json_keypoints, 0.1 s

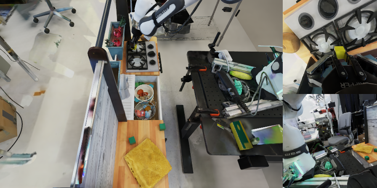R 686 -382 79, 22 -7 -97, 35 94 2, 30. Camera 589 478 815, 3 -54 -84, -100 -5 0
{"arm": {"points": [659.5, -374.1, 195.5, 677.8, -405.1, 78.4, 695.0, -358.6, 79.3]}}

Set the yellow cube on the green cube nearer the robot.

{"arm": {"points": [612.1, -274.7, 209.6, 628.3, -296.0, 92.2, 638.8, -279.0, 92.2]}}
